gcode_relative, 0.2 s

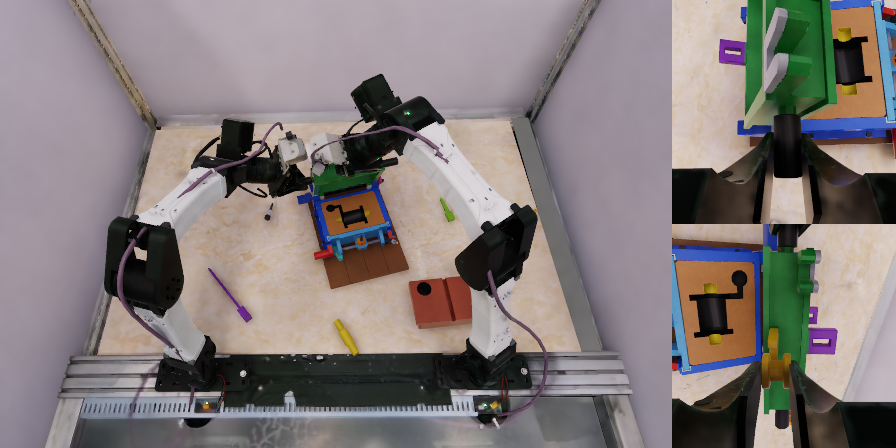R 385 -27 244, 21 57 -80, 88 25 41, 19. L 402 82 164, 26 -85 -47, -97 -24 -10, 19. Camera -159 -17 945, 49 3 -87, 0 -100 -3

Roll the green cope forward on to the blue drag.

T1 G91 G1 X0.0 Y0.0 Z0.0 A0.0 B0.0 C0.0 S0.0
T2 G91 G1 X0.0 Y0.0 Z0.0 A0.0 B0.0 C0.0 S18.1
